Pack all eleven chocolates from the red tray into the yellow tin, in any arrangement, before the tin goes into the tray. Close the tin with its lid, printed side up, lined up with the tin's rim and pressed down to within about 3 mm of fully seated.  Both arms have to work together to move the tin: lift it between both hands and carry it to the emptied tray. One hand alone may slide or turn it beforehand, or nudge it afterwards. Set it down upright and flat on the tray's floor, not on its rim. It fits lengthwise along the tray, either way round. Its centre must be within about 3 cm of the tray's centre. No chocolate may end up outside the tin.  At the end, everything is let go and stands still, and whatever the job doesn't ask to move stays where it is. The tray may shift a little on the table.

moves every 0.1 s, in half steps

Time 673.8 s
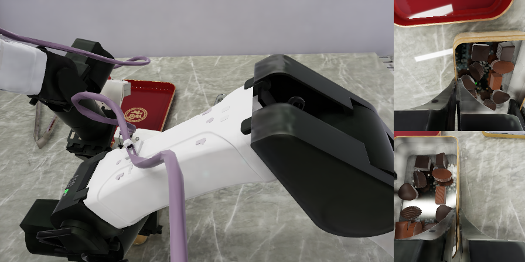C542 R481620337518545587598498481004 L456620357508593535598499480003

R500424500 L501428504503500500498
R501398502 L501402504
R504388519502500503497 L501394519508500497498
R507384534 L502392533506500495500
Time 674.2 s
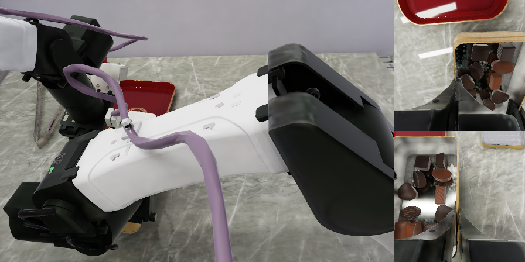C542 R479610338518545588598500480004 L455610359504594534598502480002

R503412569502496503497 L502420568507498493500
R496438597502496503497 L499448597505498494500
R491464617500494503497 L495478617503498493499
R487480625498494504497 L492492626504498495499
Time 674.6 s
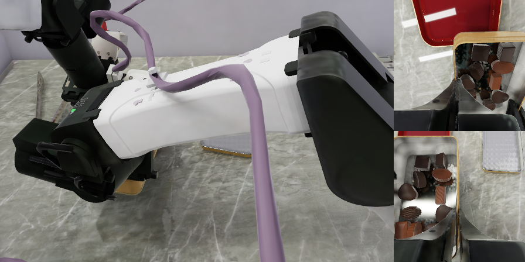C542 R480603352518543588598499480004 L455603373506593535598501481002

R480482626497492507497 L486492624504496495499
R472482626500492510497 L483490623505496496499
R468484629501492512497 L478490627506496498499
R463484633502492513497 L476488631507496500499
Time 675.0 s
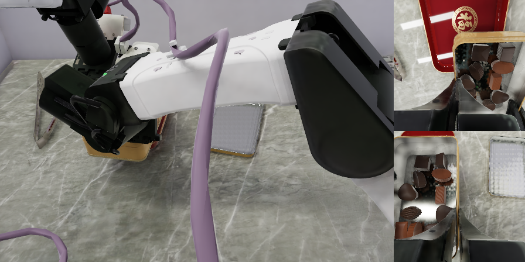C542 R479603371518544588598497481004 L454603391507594535598499482002

R463482633502490513497 L478488630507496500499
R464480632504490512497 L479486628506496498499
R465488619504488512497 L481492614506496498499
R464496607504488512497 L482502602506496498499
